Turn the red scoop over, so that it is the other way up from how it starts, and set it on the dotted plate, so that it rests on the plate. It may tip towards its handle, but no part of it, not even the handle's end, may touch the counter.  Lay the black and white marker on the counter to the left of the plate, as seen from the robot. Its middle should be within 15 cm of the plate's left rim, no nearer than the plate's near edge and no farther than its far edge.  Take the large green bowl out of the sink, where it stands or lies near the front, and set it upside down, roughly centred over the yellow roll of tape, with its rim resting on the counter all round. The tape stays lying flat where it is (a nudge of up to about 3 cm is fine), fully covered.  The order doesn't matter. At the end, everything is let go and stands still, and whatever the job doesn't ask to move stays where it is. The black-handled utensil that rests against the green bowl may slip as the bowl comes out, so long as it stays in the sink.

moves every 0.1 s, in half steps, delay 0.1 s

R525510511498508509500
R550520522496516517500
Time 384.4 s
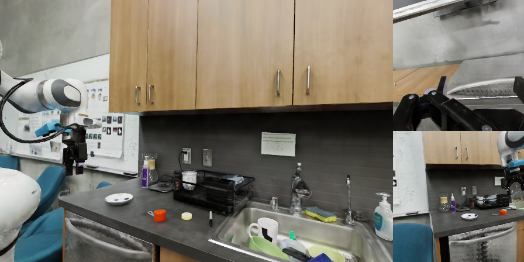C500 R394545417512598482423520561085e373462311

R563524527496520521500
R576530539495524526500
R579532546494524530500
R569526547494522528500
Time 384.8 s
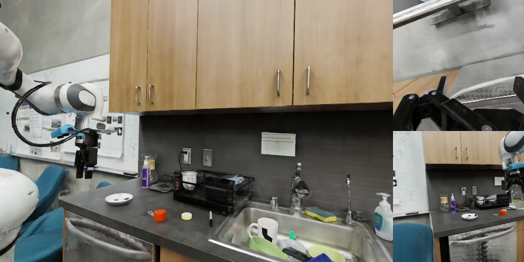C500 R402549419502598479429516568085e375459318

R571526552494522530500
R571526554497524531500
R566522551498522529500
R571524552497522531500
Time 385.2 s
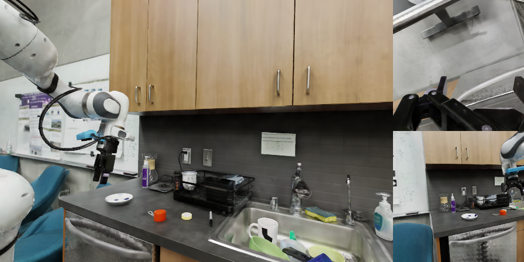C500 R413553423487596477436510576085e382454331

R575526554497524531500
R568524551498522529500
R572524552496522529500
R574524552497524531500
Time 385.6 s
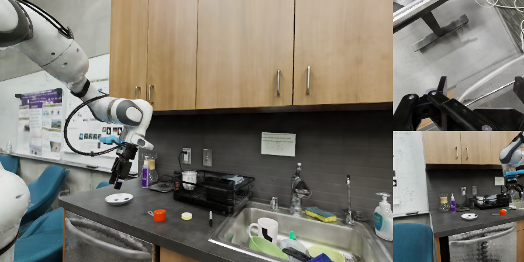C500 R424558428472593477445504583085e391453344

R567520547496522529500
R571520546495522532500
R576520547493522534500
R569516545495520532500
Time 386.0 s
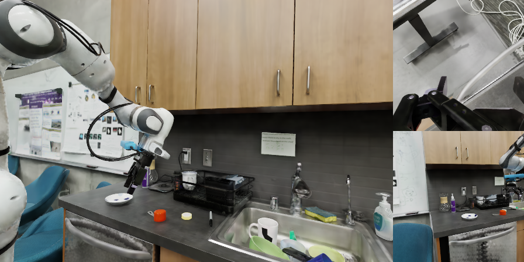C500 R434562434458589480456499590085e401454356

R574518548495522532500
R578520549495524534500
R571516546496522529500
R576518547497522531500
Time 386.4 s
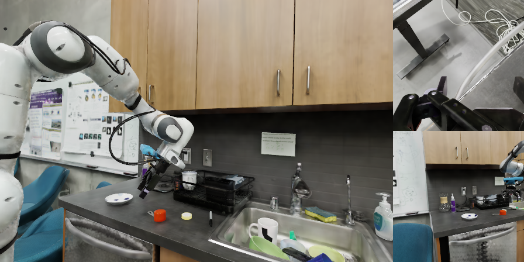C500 R445566439445582483467497594085e413458367

R580520548497524531500
R573516546497522531500
R578518547497522531500
R582520550495524532500
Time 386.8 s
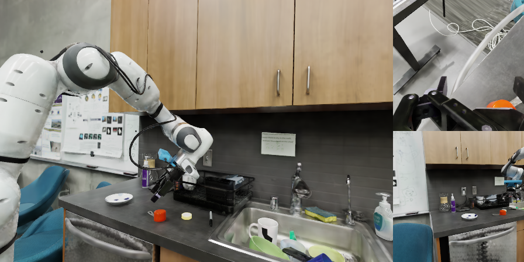C500 R455570444433573489479496598085e425466376

R576516547496522529500
R580518548494524530500
R580516548494526530500
R578514547494524528500
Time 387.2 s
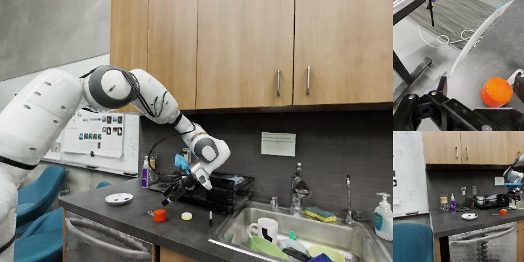C500 R465574449423564496490495599085e437477382

R559508536494518522500
R550504532494514518500
R541500530495512515500
R539496529495512515500
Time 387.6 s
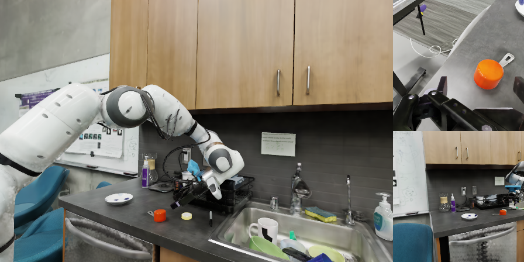C500 R474578452417556502500497600085e446488386

R536494525497512515500
R531494522497510513500
R528494518499510513500
R525492519498510511500
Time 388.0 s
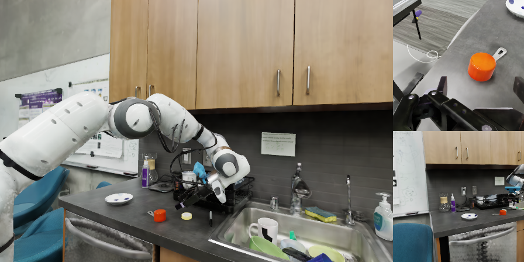C500 R478580455415552504504499600085e450495387

R522490518498508511500
R522490518498508511500
R517488515498508511500
R513488512500506508500
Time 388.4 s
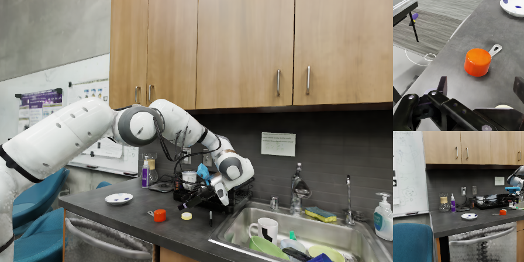C500 R481581456413550506507499600085e453500387

R508486509499504506500
R504484507499504506500
R502482508499504506500
R502482508499504506500
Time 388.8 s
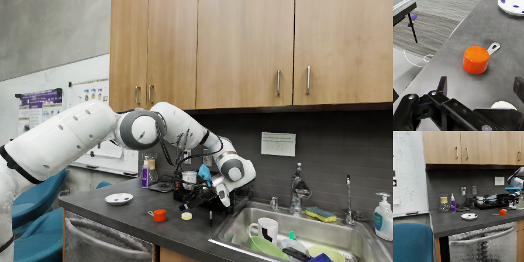C500 R482581457413549507508500600085e454502387

R503486505
R505492503
hold
hold
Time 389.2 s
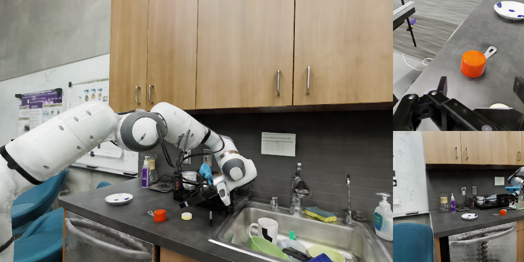C500 R482579457412547508510500600085e455503387

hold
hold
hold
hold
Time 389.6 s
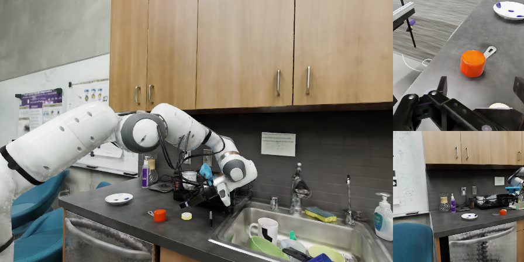C500 R482579458412546509510500600085e455503387

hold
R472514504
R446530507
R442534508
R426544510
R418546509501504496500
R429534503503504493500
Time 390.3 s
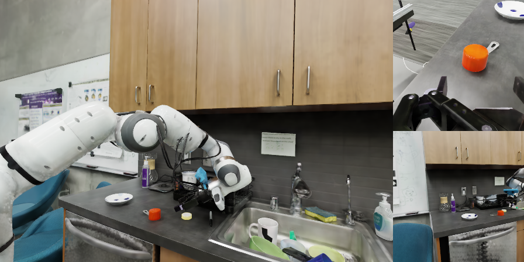C500 R475584460411544508509502600085e454503389

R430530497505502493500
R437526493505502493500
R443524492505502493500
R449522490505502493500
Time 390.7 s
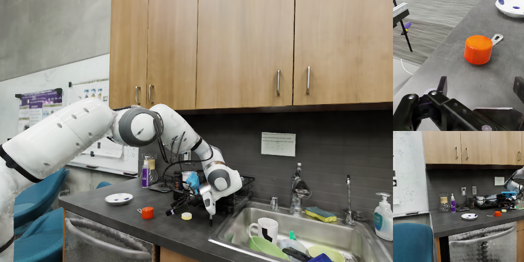C500 R467590462411544508510503599085e451499390

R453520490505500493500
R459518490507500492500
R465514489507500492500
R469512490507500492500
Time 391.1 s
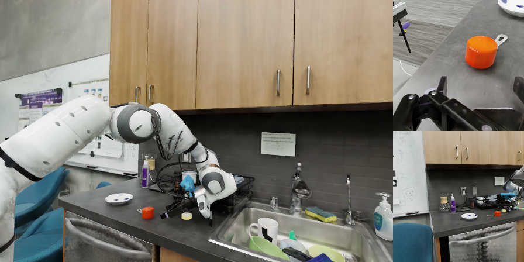C500 R462593462410544508510503599085e449497391

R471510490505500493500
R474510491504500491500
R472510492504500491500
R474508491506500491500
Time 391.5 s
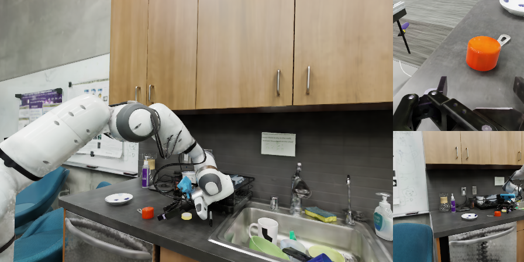C500 R459594462410544508510503599085e448496391

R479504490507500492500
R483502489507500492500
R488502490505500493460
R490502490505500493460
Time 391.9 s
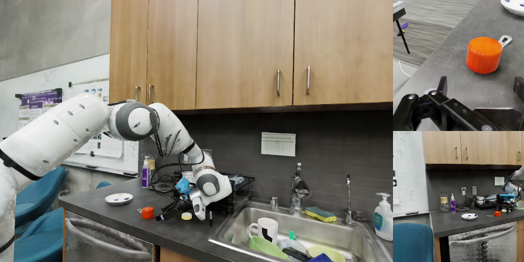C500 R457595463411544508510503599085e447495391

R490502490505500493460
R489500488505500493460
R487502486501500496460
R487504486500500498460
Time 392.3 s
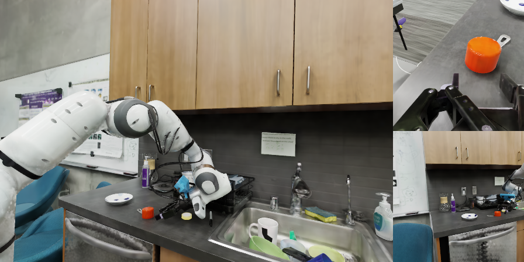C500 R457594463412547510511499599051e446493390

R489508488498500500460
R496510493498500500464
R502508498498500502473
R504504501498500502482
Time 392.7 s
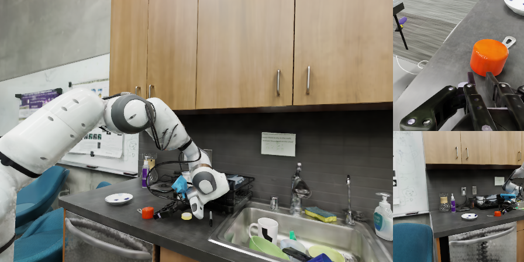C500 R455595461412547509511500599014e445491390

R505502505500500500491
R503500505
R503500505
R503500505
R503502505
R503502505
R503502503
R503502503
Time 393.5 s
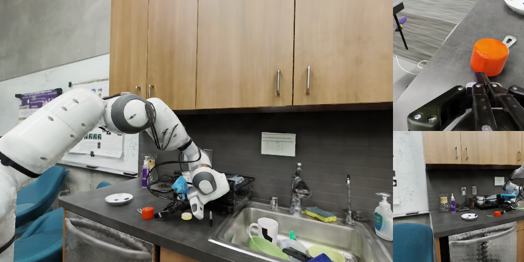C500 R456595461412547510511500599000e445491390

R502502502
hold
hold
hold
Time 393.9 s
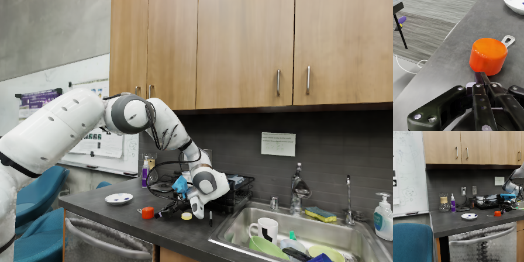C500 R456595461413548510511500599000e445491390

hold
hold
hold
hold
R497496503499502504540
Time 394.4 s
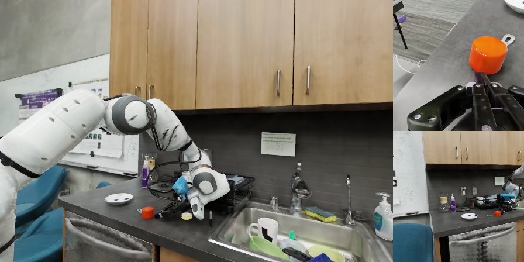C500 R456595462413547510511500599000e445491390

R493494508499504506540
R492492510500506508540
R490490512500508508540
R490490512500508508540
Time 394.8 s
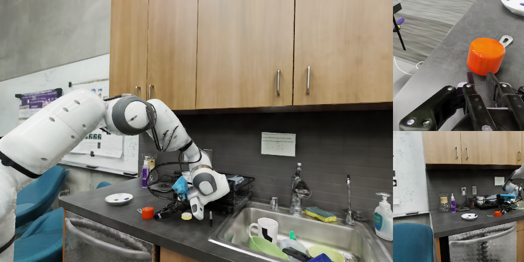C500 R456595463412546511512499599025e445492390

R488488513500508508540
R488490511500508510540
R486490509498508511539
R470492511498506509531
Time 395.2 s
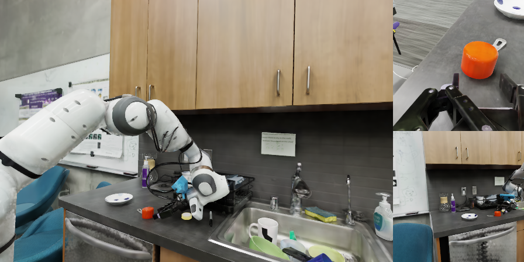C500 R455594465411544514515499599059e445492391

R457494511500506508522
R459494509499504506513
R456498505499504504505
R458500503
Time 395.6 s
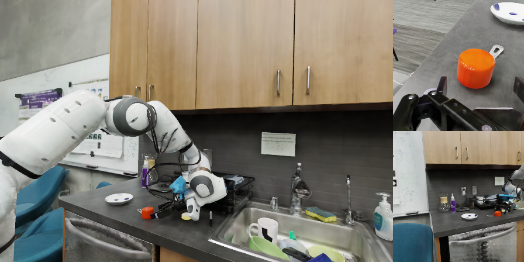C500 R451594467410540515516499599086e445492391

R460500503
R462500502497504497500
R465498499497504497500
R469496498497506497500
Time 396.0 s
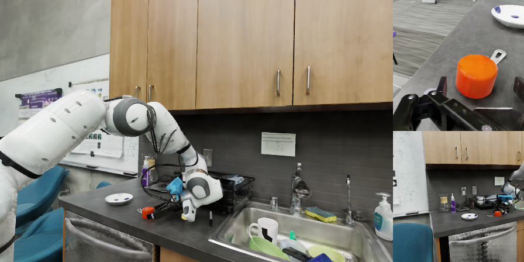C500 R447595468409539515516500599086e444492392

R471494498499506496500
R471494496499506496500
R471494496499504496500
R476494495499504494500
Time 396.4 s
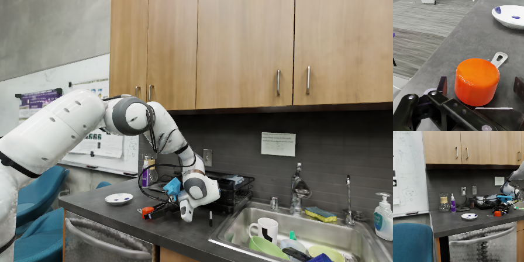C500 R444596469409538515517500599086e444492392

R480494494499504494500
R487492495499504494500
R488492492499504496500
R489492494499504496500
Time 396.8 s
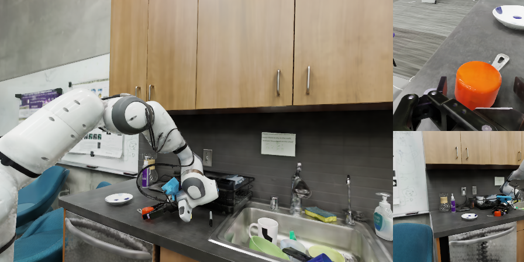C500 R443596469409539515516500599086e443491392

R488494492499504496500
R488492492
R490494492
R492498493
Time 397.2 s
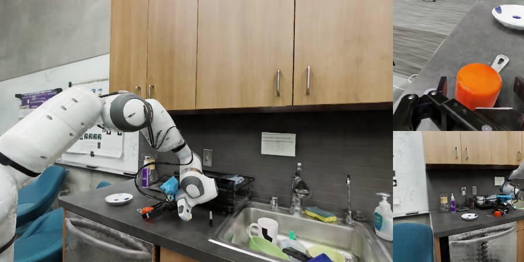C500 R442595469410541516517500598086e442489391

R495500497
hold
R502504502
R502504502
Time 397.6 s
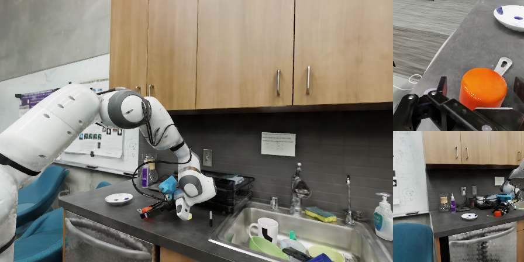C500 R441594468410541516518500598086e441487391

R505502503
R505502503
R505502503
R505502503
R505502503
R503502503
R503502503
R503502503
R503502503
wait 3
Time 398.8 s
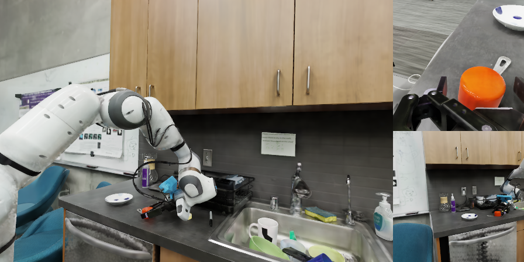C500 R441595468410541517518500598086e441487391

hold
hold
hold
R497498497
R497498497500500500460
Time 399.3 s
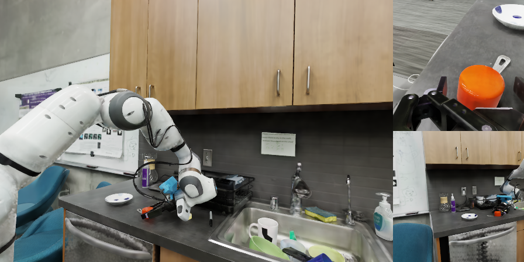C500 R441595468410541517518500598086e442488391

R497498497500500500460
R497498497500500500460
R497498497500500500460
R497498497500500500460
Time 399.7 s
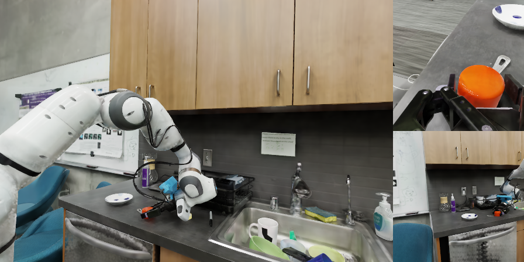C500 R441595468410541517518500598060e442488391

R497498497500500500460
R497498497500500500460
R497498497500500500460
R497498497500500500460
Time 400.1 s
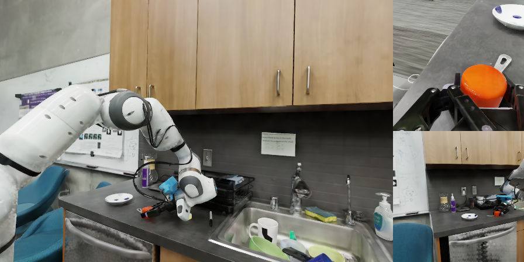C500 R441595468410541517518500598051e442488391

R497498497
R497498497
hold
hold
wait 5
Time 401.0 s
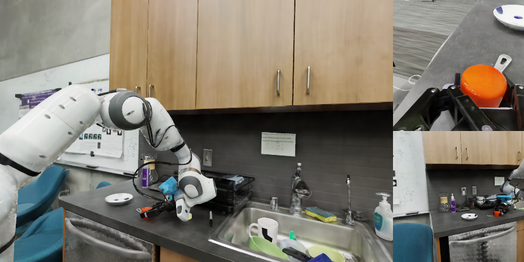C500 R441595468410540517518500598051e442488391

R502498502
hold
hold
hold
hold
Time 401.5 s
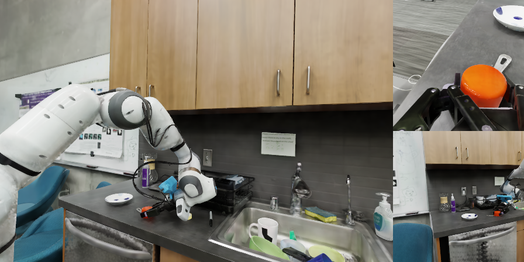C500 R441595468410541517518500598051e441487390

hold
R502462502501500496490
R502420502500500490490
R500398502500500473490
R496390499500500461490
R489400496497498449490
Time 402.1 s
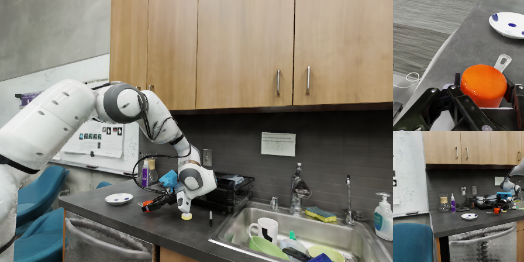C500 R443586469412545518519496598051e438482387

R482414492496498442490
R474426493495498440490
R472432496497498439490
R469438498497500439490
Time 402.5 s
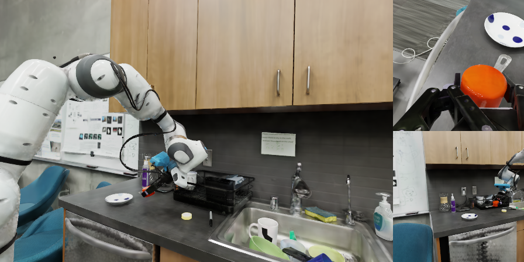C500 R441572471426565519516490598051e424467379

R466442503498500441490
R457450511498500441490
R453456518500500441490
R446464524500500441490
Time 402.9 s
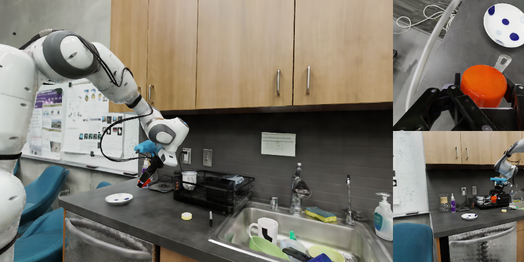C500 R436563473447583518512486598051e410458369

R443470529502502440490
R441476531502502442490
R442480535504500442490
R440484537504500444490
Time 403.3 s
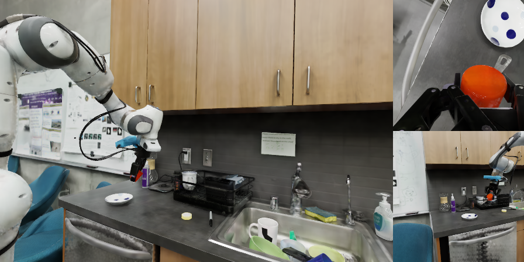C500 R427559477473594519507483598051e400455362

R441488541504500444490
R440492544504500444490
R439494548507500445490
R439496550507500445490
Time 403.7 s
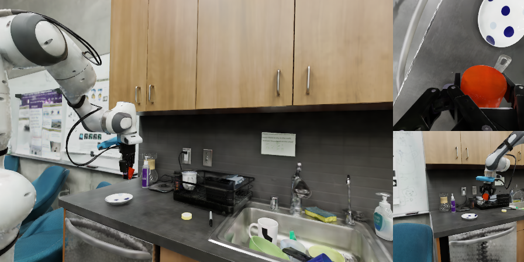C500 R417558481501598519500481598051e395454359

R438498552509500447490
R436504557509500447490
R436512563508500449490
R436520565506500450490
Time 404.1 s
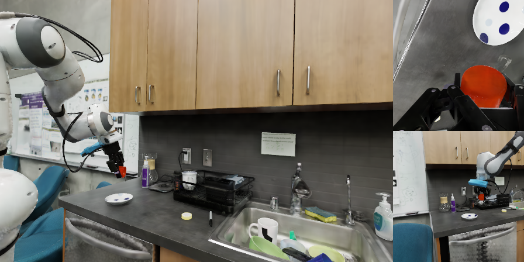C500 R408558485529593522493479598051e392454361

R439520570506500450490
R444520573506502452490
R450520572505502458490
R457518568505502464490
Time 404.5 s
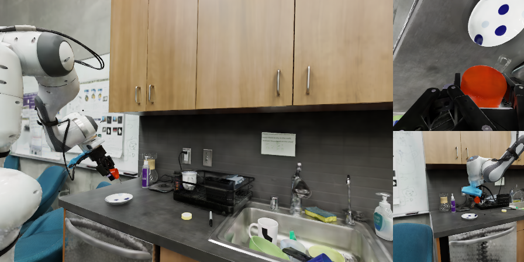C500 R399561488552582524486480597051e392456368

R472512561505502476490
R478510558506502480490
R483506553504502481490
R482504549504502481490
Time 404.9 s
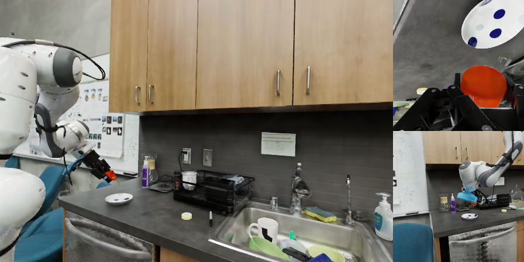C500 R395564492562575525483482597051e392459377

R477506546504502483490
R477506544505502485490
R477506544505502485490
R479506543505502485490
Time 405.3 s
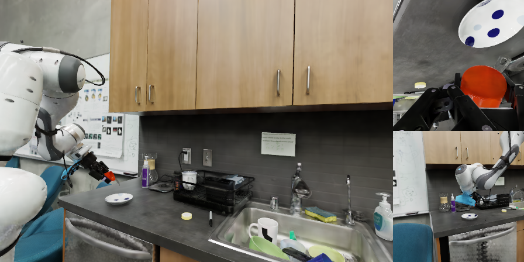C500 R393566493568569525482483597051e391461382

R483504543506502489490
R486502540506502491490
R491498537505502495490
R495496534505502495490
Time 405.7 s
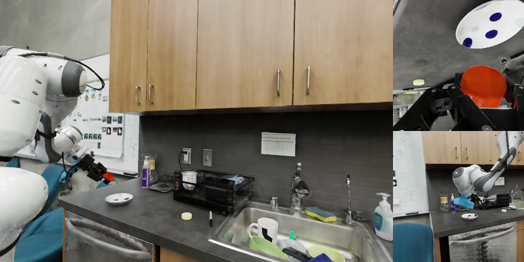C500 R392567495571566525481484597051e391463385

R495494532505502497490
R495494532505502497490
R494496528
R494500522
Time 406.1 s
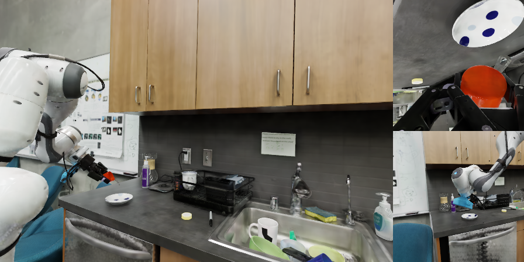C500 R392566497571565526481482597051e391464386

R497500513
R499500506
hold
R502496498
